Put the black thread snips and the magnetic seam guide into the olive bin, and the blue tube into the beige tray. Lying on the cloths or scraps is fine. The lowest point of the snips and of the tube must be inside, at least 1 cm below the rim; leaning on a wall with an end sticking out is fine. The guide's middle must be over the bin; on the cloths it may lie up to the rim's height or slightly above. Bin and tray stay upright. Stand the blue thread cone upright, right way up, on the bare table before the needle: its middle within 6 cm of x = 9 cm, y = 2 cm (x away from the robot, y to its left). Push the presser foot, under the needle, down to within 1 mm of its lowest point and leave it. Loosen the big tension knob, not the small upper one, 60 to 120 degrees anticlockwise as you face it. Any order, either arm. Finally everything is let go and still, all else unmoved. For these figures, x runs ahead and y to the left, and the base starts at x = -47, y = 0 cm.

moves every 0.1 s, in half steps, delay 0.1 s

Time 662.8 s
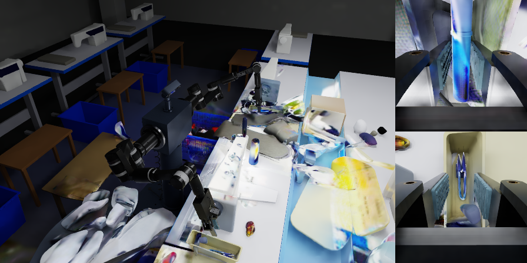C534 R515779462532594488463500407030 L624807774516598494535500594021 E500539

L500500500500500500515
L500500500500500500512
hold
hold
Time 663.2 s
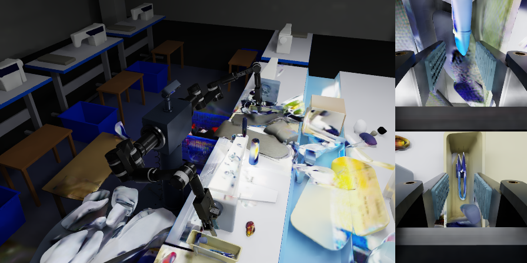C534 R515779462532594488463500407030 L624807774516598494535500594034 E500539

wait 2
L498462501
L496422502
L497408495
L495410491
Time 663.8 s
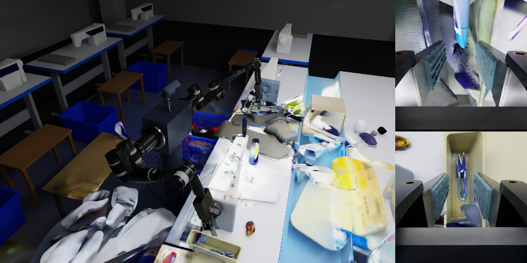C534 R515779462532594488463500407030 L623794774516598493535500594034 E500539

L492422480500502500518
L490432467500500500518
L488436459500500500529
L489436456500502500519
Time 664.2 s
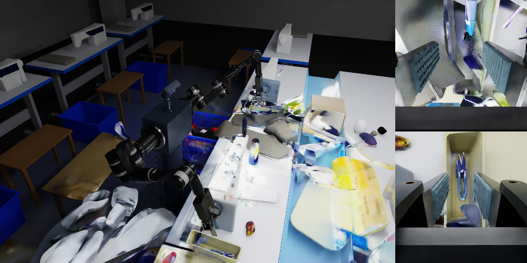C534 R515779462532594488463500407030 L621778768516599494535500594056 E500539

L489436456502500499528
L488438455502500499519
L493464474500502500513
L499490494
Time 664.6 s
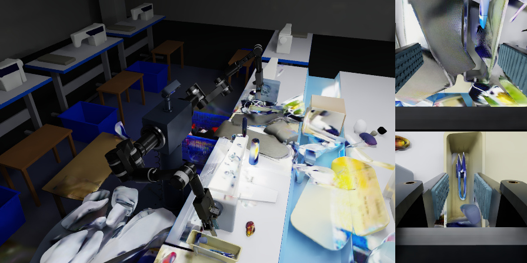C534 R515779462532594488463500407030 L619766759517598494536500593083 E500539

hold
hold
hold
L503500485499506498500
L512496444498524496500
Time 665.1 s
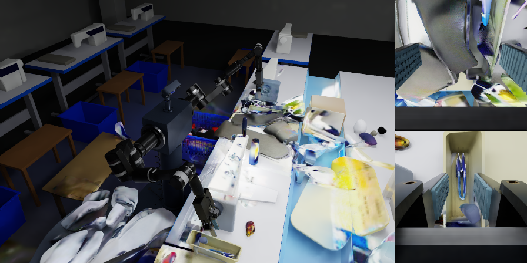C534 R514779462532594488463500407030 L619766759516598493536500593083 E500539

L519492389497548495500
L518494338495568494500
L507498296493580495500
L489504265490588494500
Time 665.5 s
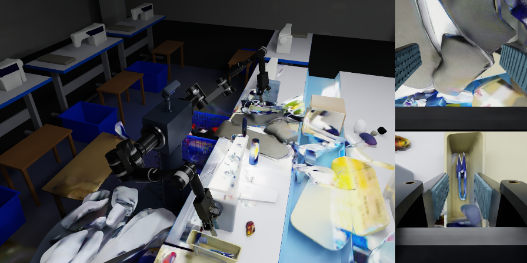C534 R515779462532594488463501407030 L622765727515597482576501565083 E500539

L463510245484594495500
L439516246480592497500
L418520259477584498500
L407520285476574501500
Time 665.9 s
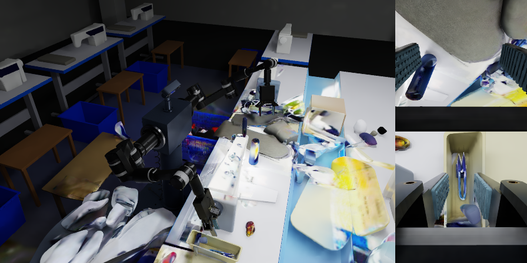C534 R515779462532594488463501407030 L610768672499592462600501500083 E500539

L407516325479560502500
L421510370483544502500
L451506424489526501500
L483502475496508500500
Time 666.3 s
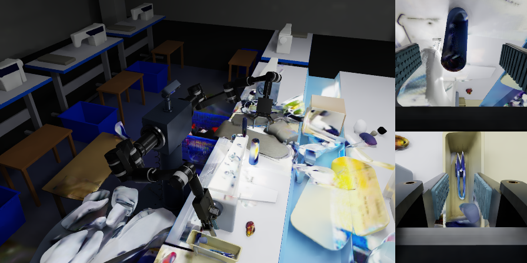C534 R514779462532594488463501407030 L594770643483587454593500465083 E500539

L495500496
hold
hold
hold
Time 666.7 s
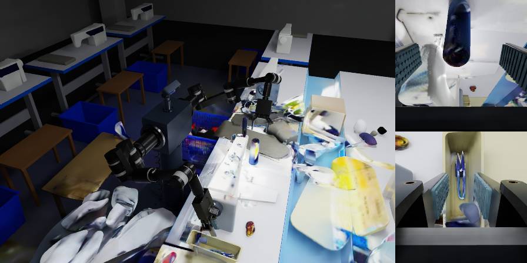C534 R514779462532594488463501407030 L594770642483587453593499464083 E500539

L498524488
L483576459
L466610443
L465590455
L484538481
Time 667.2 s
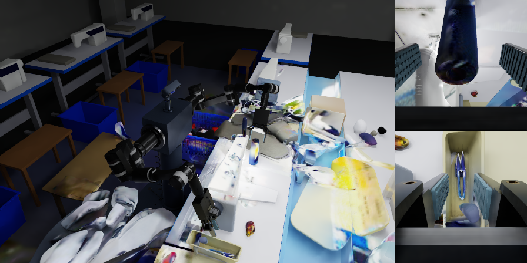C534 R514779462532594488463501407030 L588788632482587453593500464083 E500539

L498506496
hold
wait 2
L500500500500500500495
L500500500500500500495
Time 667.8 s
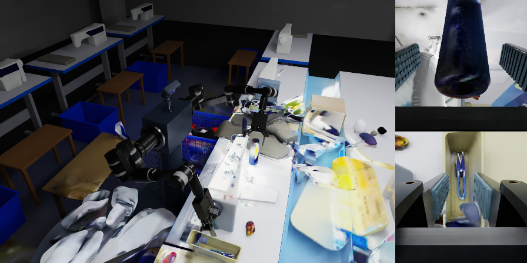C534 R514779462532594488463501407030 L588789632482587453593500464083 E500539

L500500500500500500491
L500500500500500500491
L500500500500500500491
L500500500500500500491
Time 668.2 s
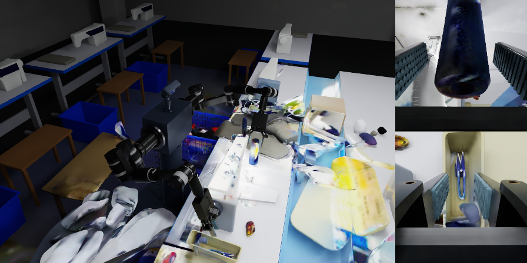C534 R514779462532594488463501407030 L588789632482587453593500464068 E500539

L500500500500500500491
L500500500500500500491
L500500500500500500491
L500500500500500500491
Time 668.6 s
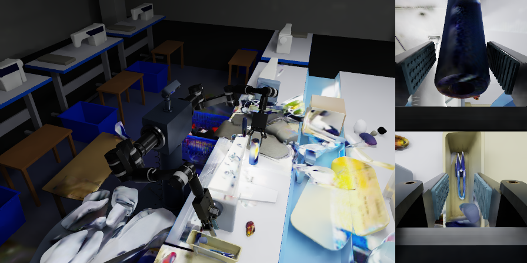C534 R514779462532594488463501407030 L588789632482587453593500464054 E500539

L500500500500500500491
L500502500500500500491
L500502500500500500495
L500500500500500500495
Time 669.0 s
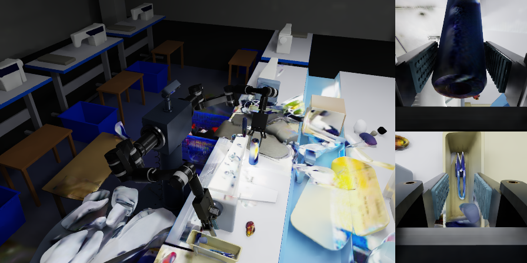C534 R514779462532594488463501407030 L588789632482587453593500464050 E500539

L500492500500500500495
L500486500500500500506
L481476515
L462466531
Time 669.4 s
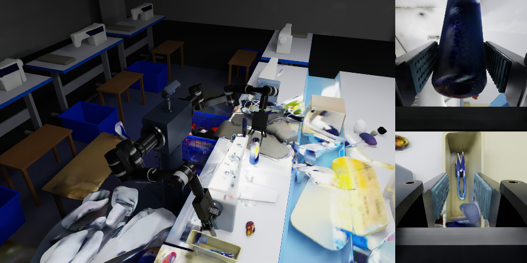C534 R514779462532594488463501407030 L587786633483587453593500464050 E500539

L453460540
L450458542
L450460542
L452460543
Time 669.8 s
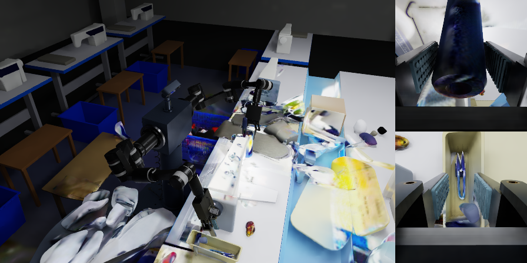C534 R514779462532594488463501407030 L576777642483587453593500464050 E500539

L452458543
L450458542
L450458542
L450458542
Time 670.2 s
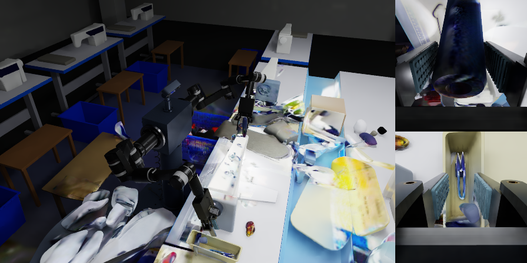C534 R514779462532594488463501407030 L565768651483587453593500465050 E500539

L472476524
L494494505
hold
hold
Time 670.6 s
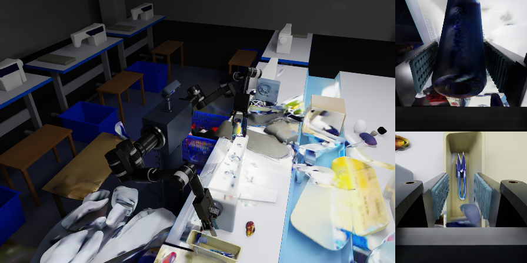C534 R515779462532594488463501407030 L561765655483587453593499464050 E500539

hold
L490510489
L460536467
L421564448502498499500
L391582442
L379584448
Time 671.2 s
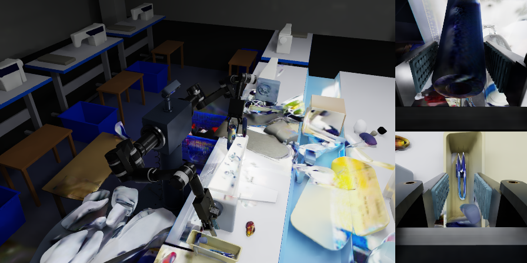C534 R515779462532594488463501407030 L545777644484587454594500466050 E500539

L387570464498504501500
L423544481
L472518494
L496504500
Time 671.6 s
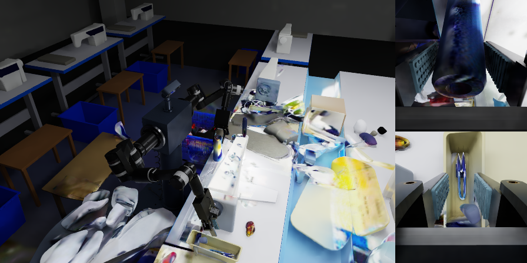C534 R515779462532594488463501407030 L529788640482587454593500464050 E500539

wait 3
L500502500
L500504500
L500504500
hold
L500504500
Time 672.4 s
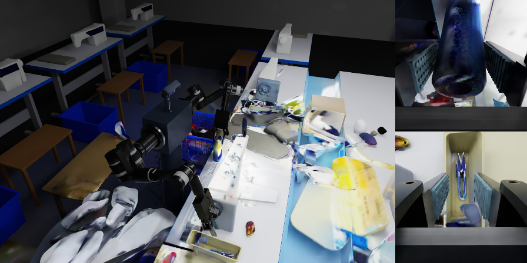C534 R515779462532594488463501407030 L529788640482587453593500464050 E500539

L500504500
L500504500
hold
L500504500
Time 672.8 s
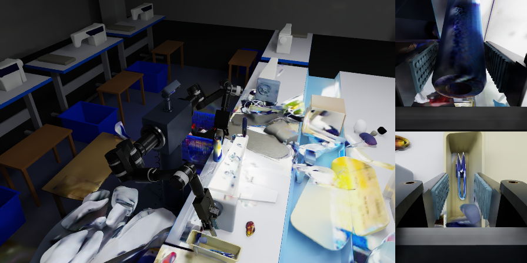C534 R515779462532594488463501407030 L529789640482587453593500465050 E500539

L502506499
L502506499
L500500500
L500500500
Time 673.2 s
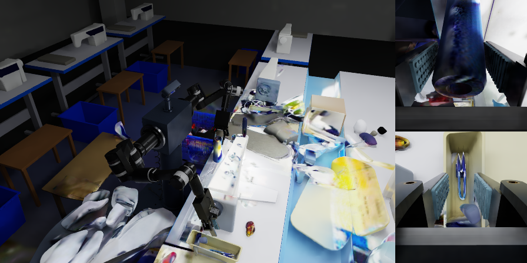C534 R515779462532594488463501407030 L529789639482586453594500465050 E500539

hold
hold
L500502500500500500535
L500500500500500500535
L500500500500500500527
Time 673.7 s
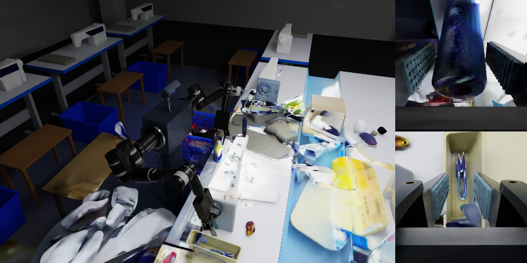C534 R515779462532594488463501407030 L529789639483586453594500465075 E500539

L500500500500500500509
hold
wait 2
L502486508
L506472515
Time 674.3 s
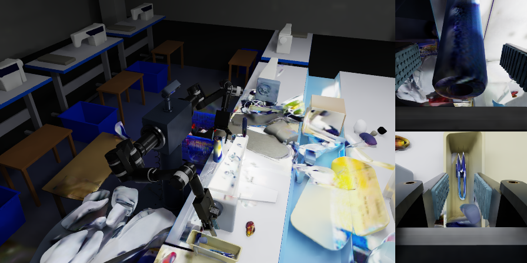C534 R515779462532594488463501407030 L529789640482587453594500465084 E500539

L508460520
L511454526
L515438533
L516424539
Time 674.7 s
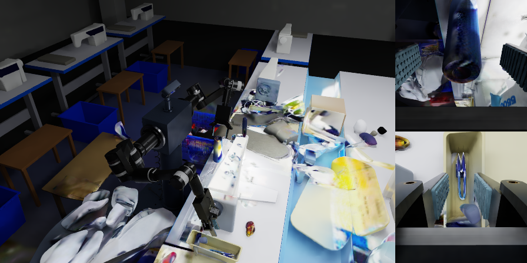C534 R515779462532594488463501407030 L531778646482587454593500465084 E500539

L517420541
L517422541
L510456524
L501490506
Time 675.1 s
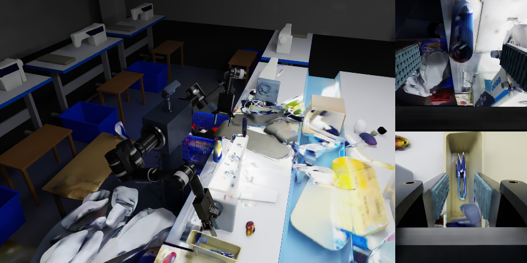C534 R515779462532594488463501407030 L535763653483587453594500465084 E500539

hold
hold
hold
hold
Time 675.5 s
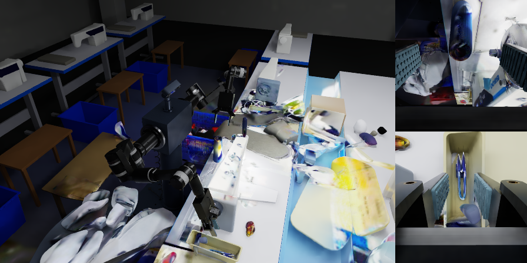C534 R515779462532594488463501407030 L535763653483587453594500465084 E500539

hold
hold
hold
hold
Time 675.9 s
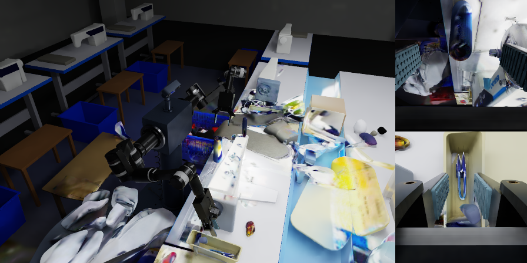C534 R515779462532594488463501407030 L535763653483587453594500465084 E500539

hold
hold
hold
hold
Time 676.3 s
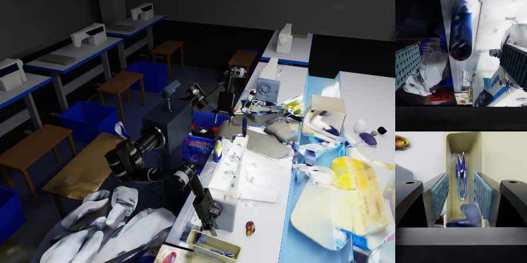C534 R515779462532594488463501407030 L535763653483587453594500465084 E500539

done
